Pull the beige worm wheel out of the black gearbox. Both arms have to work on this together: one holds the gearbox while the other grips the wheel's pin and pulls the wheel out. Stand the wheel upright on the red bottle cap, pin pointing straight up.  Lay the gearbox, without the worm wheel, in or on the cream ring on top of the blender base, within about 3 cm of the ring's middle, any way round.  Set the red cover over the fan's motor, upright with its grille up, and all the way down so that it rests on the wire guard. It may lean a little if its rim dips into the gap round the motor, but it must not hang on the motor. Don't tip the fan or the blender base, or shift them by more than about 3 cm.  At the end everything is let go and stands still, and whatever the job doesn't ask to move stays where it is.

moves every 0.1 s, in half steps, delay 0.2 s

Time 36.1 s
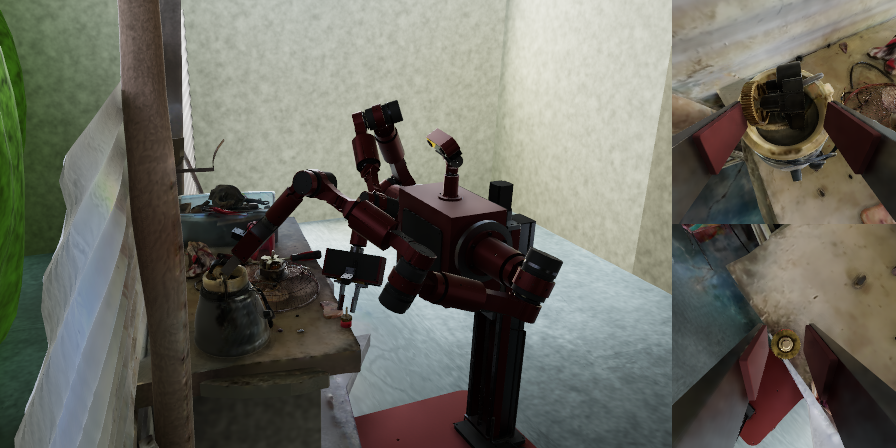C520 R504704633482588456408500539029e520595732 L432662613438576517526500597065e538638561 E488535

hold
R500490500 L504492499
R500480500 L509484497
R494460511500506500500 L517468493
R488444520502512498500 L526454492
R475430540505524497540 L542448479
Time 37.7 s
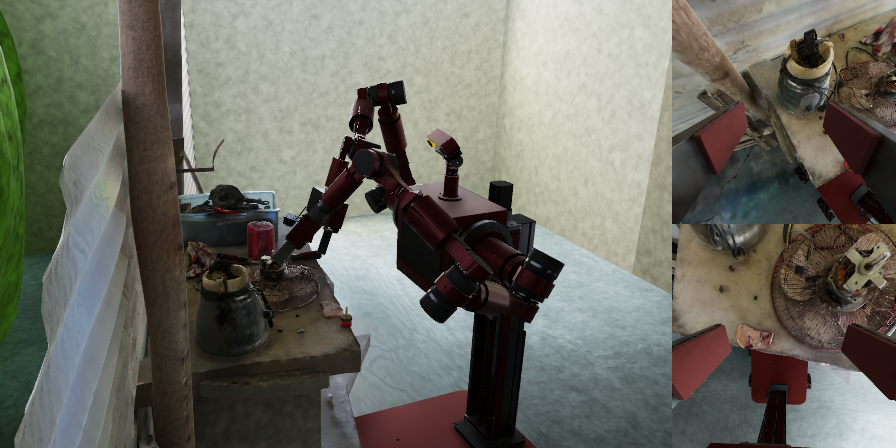C520 R480674675471595487465502594093e524581756 L466645588438576516525500597065e561633537 E488535

R439500607502560486500
R441500605500562486500
R441502604500562488500
R442502602496562489500
R442504602494562489500e458500556
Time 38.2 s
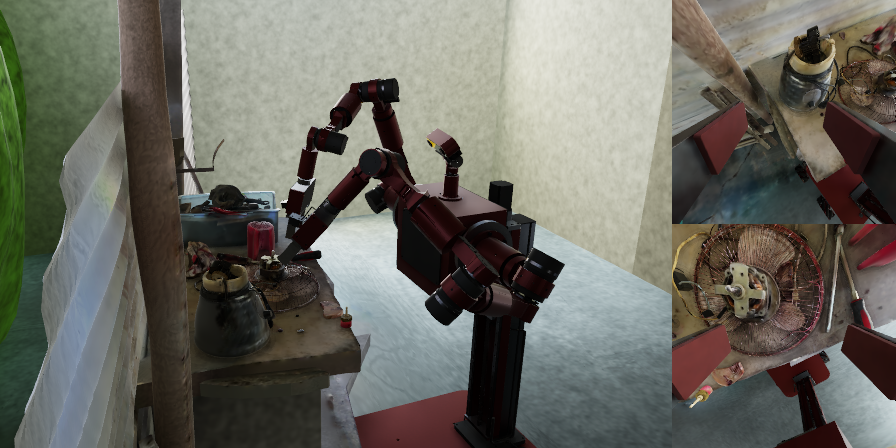C520 R464674704481598503524502597093e519579766 L469644587438576516525500597065e563634535 E488535

R442504602492562488500e455502559
R442504602490562490500
R444506600492562490500
R444508598492558490500
R451520585493544493500
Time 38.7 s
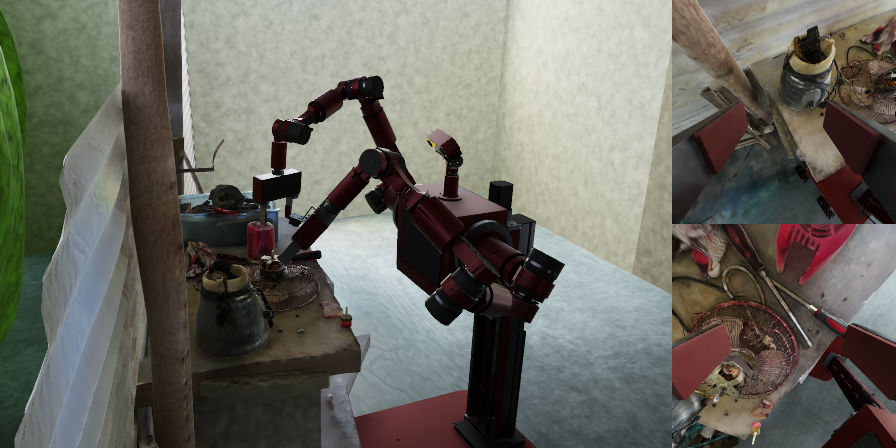C520 R448675732493600504575503566093e510579779 L469644587438576516525500597065e563634535 E488535

R456530576495534493500
R468536555497520495500
R477540541498506500500
R485530526
R491520517
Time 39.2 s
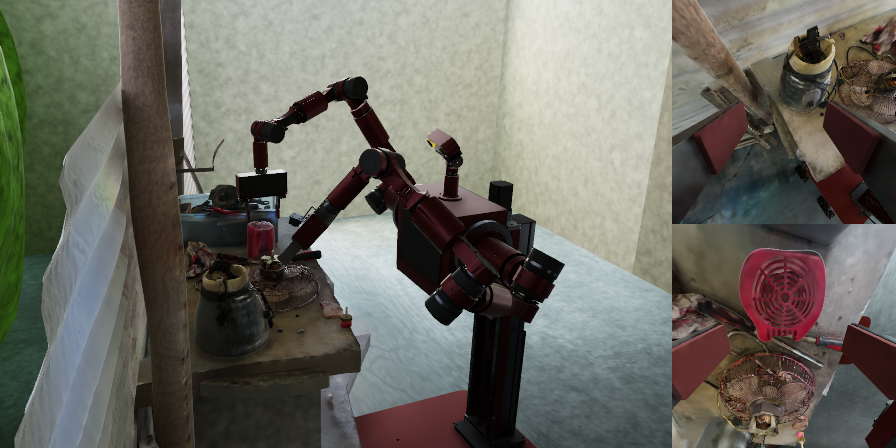C520 R437682751500600500593500538093e501582789 L469644587438576516525500597065e563634535 E488535

R497508508
hold
hold
hold
R502504498
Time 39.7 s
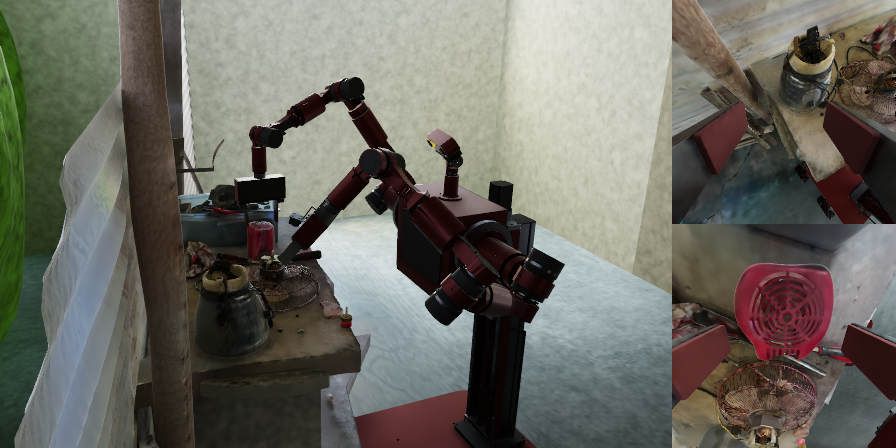C520 R436685754500600499593500538093e499583791 L469644587438576516525500597065e563634535 E488535

R504508499
R504516499502500498500
R504524499
R502528500
R500528500
R500522500
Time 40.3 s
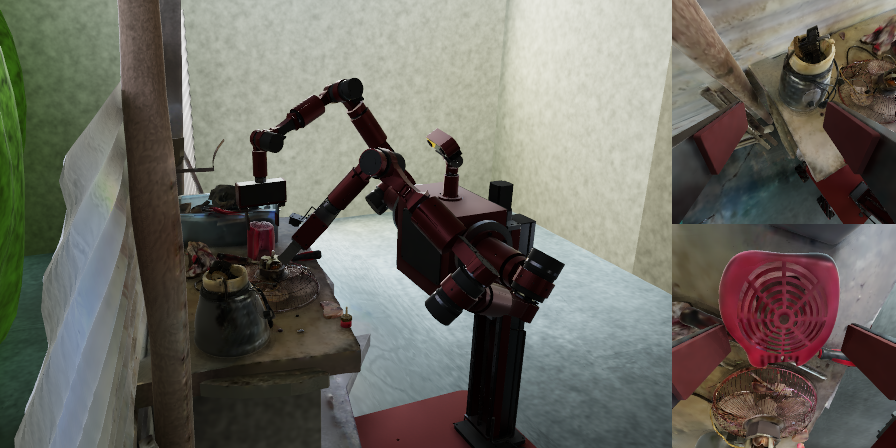C520 R437689754500600500592500538093e498583790 L469644587438576516525500597065e563634535 E488535

R500514500
R500506500500500500480
R500502500500500500480
R500500500500500500487
R500498500500500500488
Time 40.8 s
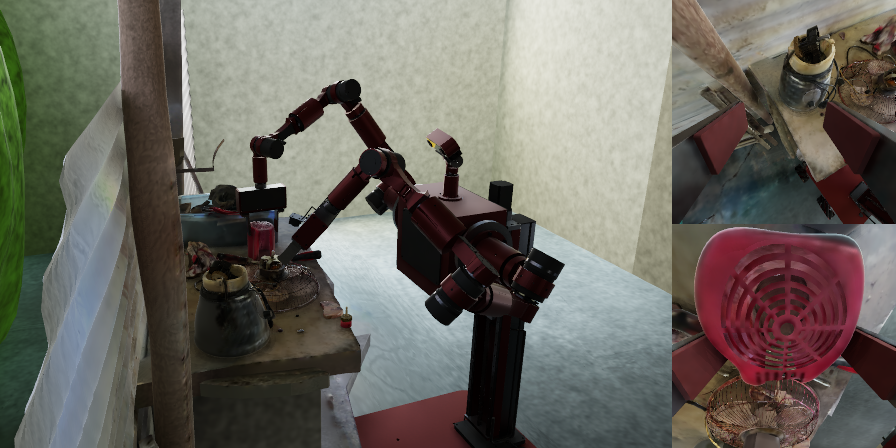C520 R437693754500600500592500538086e497584790 L469644587438576516525500597065e563634535 E488535

R500500500500500500488
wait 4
R500490500
R500480500
R501460496
R502442490
R507428471500502500490
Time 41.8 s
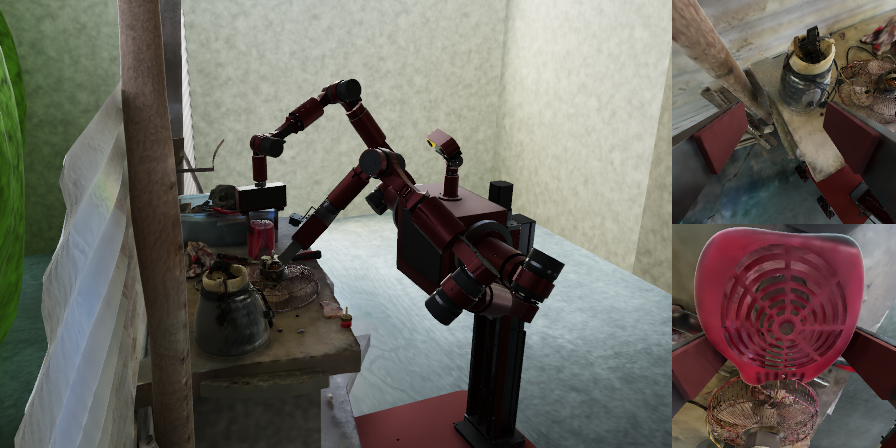C520 R437691754501600501593499538086e498584789 L469644587438576516525500597065e563634535 E488535

R510418453500504500490
R515416436498506502490
R518414422498508502490
R521426412500508500490
R520436408500506500490
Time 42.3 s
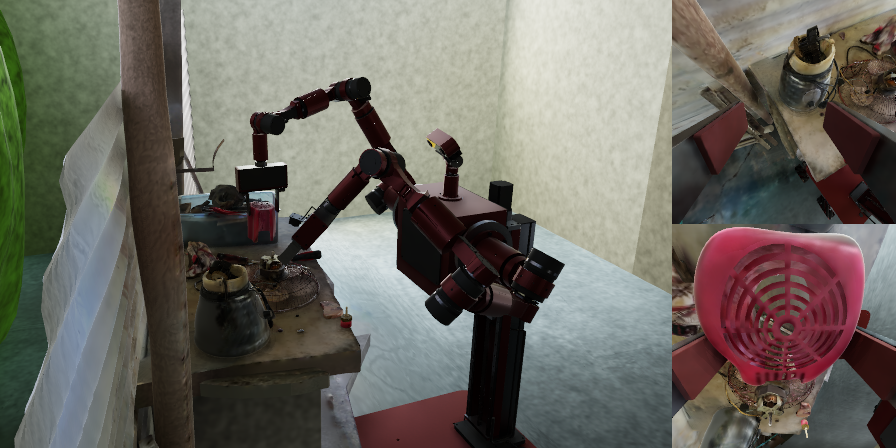C520 R439670742500600500594500534086e504581783 L469644587438576516525500597065e563634535 E488535

R523458401
R525476393500502500490
R526490387
R526498383
R527502389
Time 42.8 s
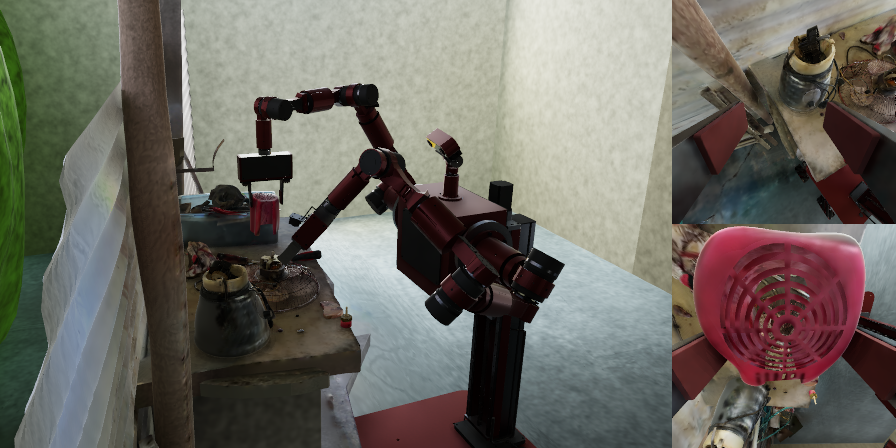C520 R445657715500600499596501529086e506583765 L469644587438576516525500597065e563634535 E488535

R527502393
R521506416
R516506434
R511506457
R506506477
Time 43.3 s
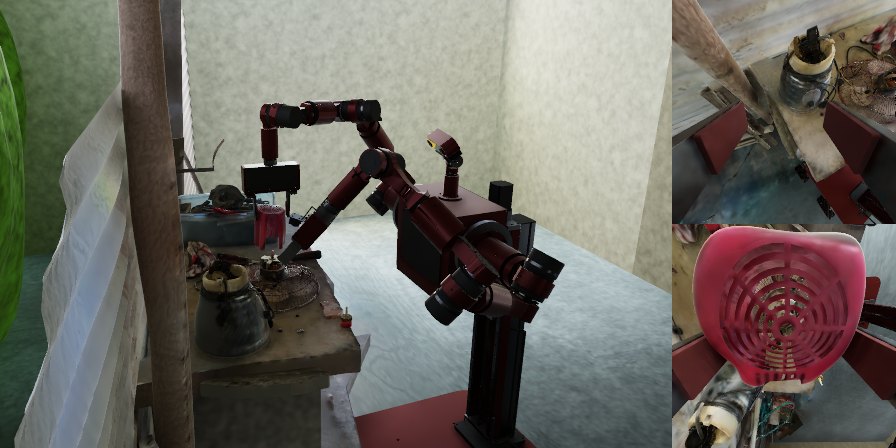C520 R451657689500600499595501530086e505591746 L469644587438576516525500597065e563634535 E488535

R501502492
hold
hold
hold
R500508498
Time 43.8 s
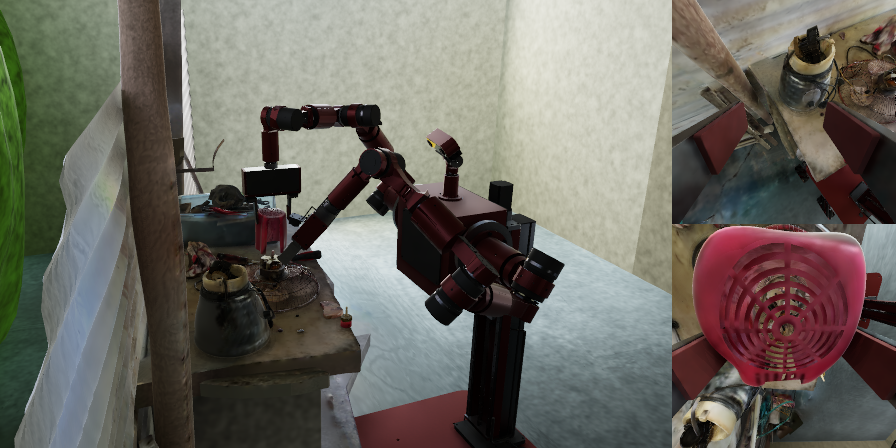C520 R452658684500600499595500530086e505594742 L469644587438576516525500597065e563634535 E488535

R500516498
R500526500
R500536500
R500534500
R500530500
R500530500
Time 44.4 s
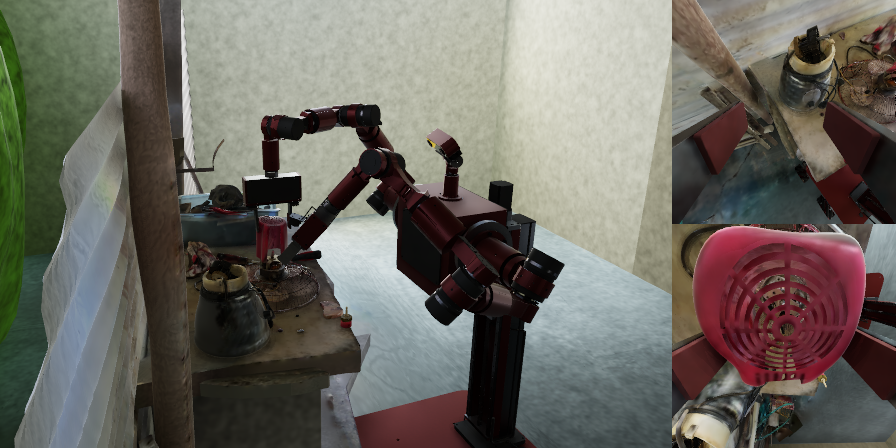C520 R453665684500600500595500530086e505594742 L469644587438576516525500597065e563634535 E488535

R500528500
R500528500
R500528500
R500528502
R500528500
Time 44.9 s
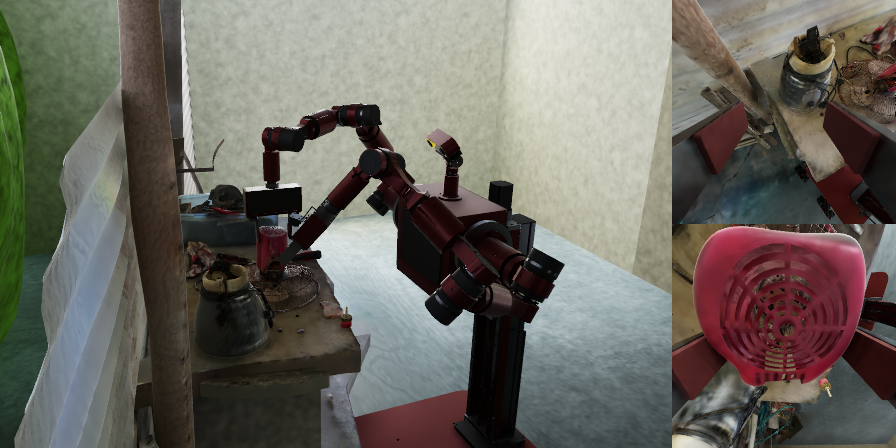C520 R453673684500600500595500530086e505594742 L469644587438576516525500597065e563634535 E488535

R500520500
R500514500
R500508500
hold
hold
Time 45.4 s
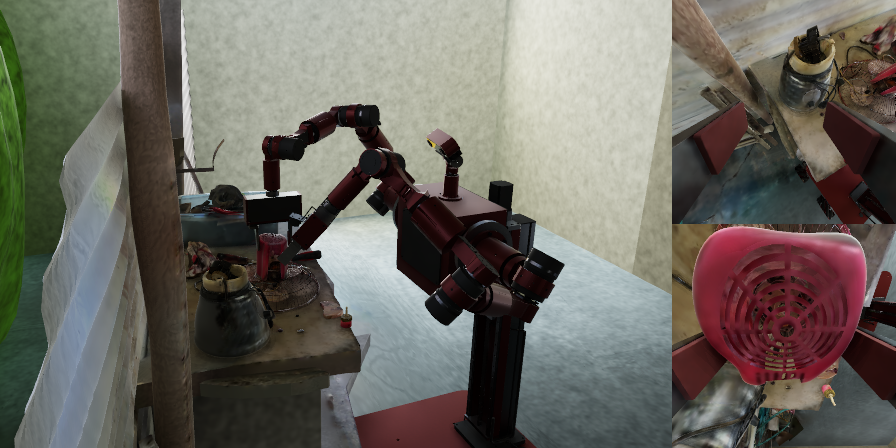C520 R452678684500600500595500530086e504594742 L469644587438576516525500597065e563634535 E488535

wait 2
R500502500
R500504500
R500506500
R500506500
R500504500
R498504500
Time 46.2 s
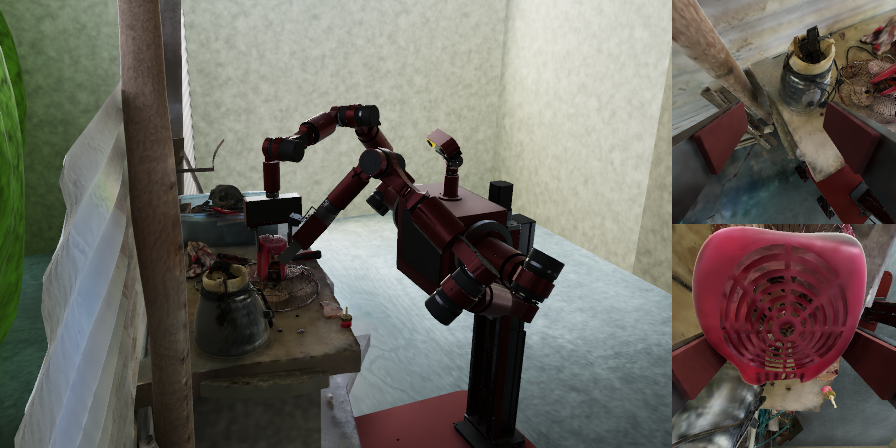C520 R452679684500600500595500530086e504594742 L469644587438576516525500597065e563634535 E488535

R498504500
R500504502
R500500500
R500500500
R502500502
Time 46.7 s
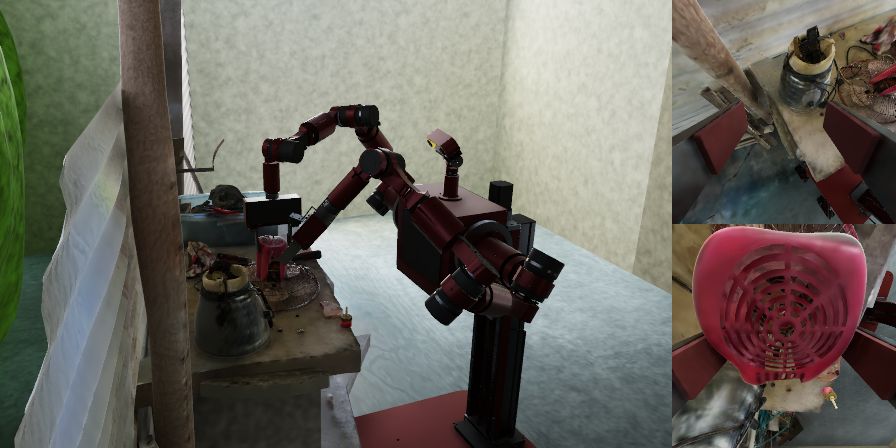C520 R452680684500600499595500530086e504594742 L469644587438576516525500597065e563634535 E488535

R502498500
R500496500
hold
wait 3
R500500500500500500514
R500500500500500500508
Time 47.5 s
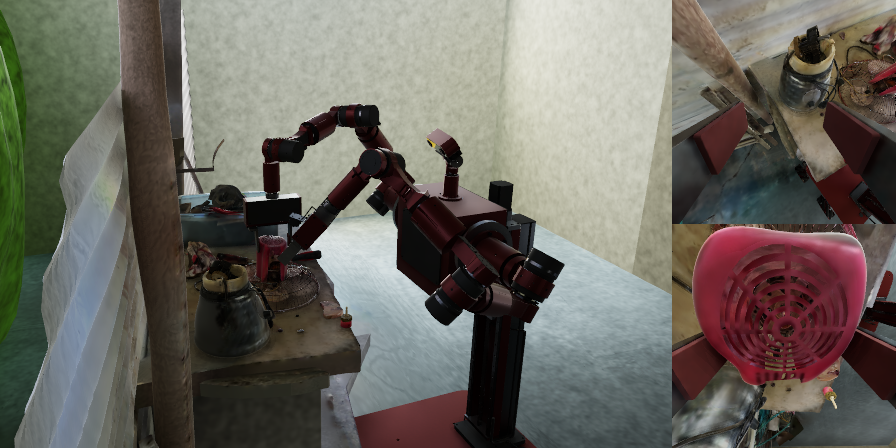C520 R452680684500600499595501530086e504594742 L469644587438576516525500597065e563634535 E488535

hold
hold
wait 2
R500492500
R502486500
R502472502
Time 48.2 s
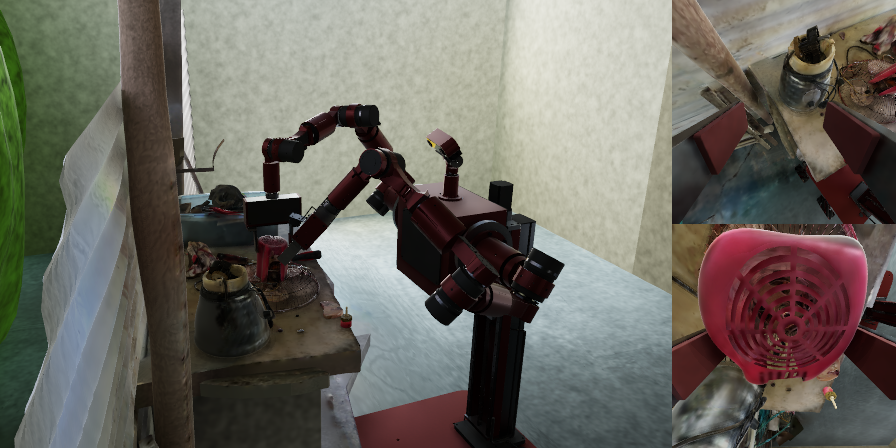C520 R452680684500600499595500530094e504594743 L469644587438576516525500597065e563634535 E488535

R501458504
R505448517
R507440532
R511438553
R517442568
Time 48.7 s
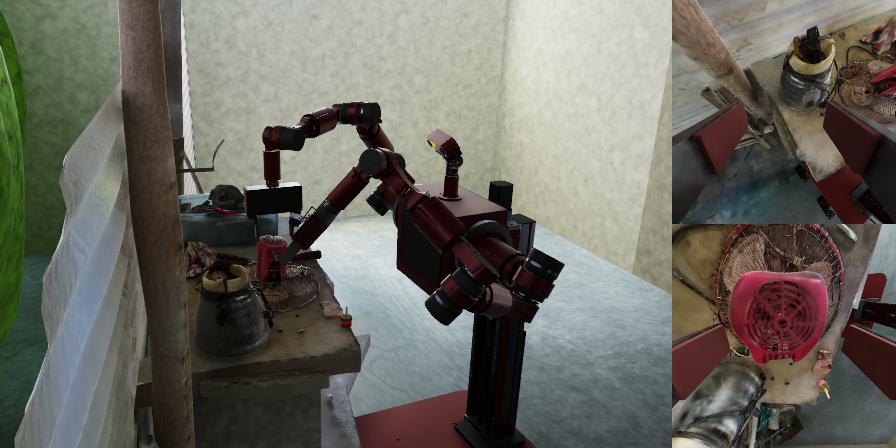C520 R453670687500600500595500530094e506591745 L469644587438576516525500597065e563634535 E488535

R515448566
R512456559
R509472540
R506482525
R502490513
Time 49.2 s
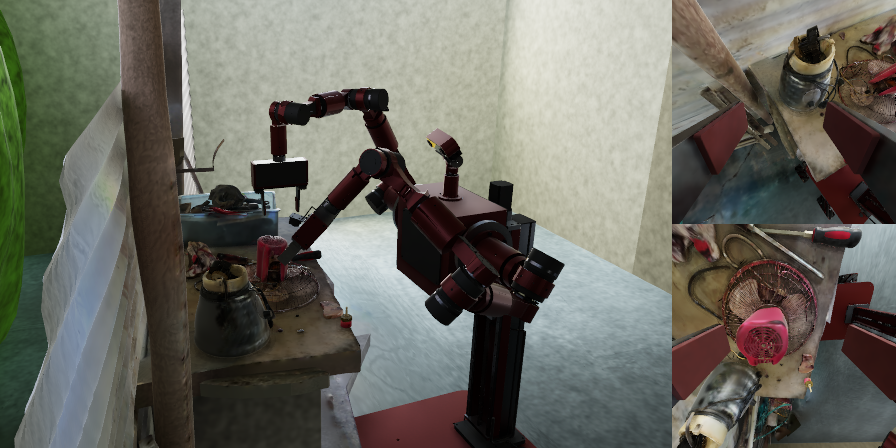C520 R457657702500600499595500530094e512583757 L469644587438576516525500597064e563634535 E488535

hold
hold
hold
hold
hold
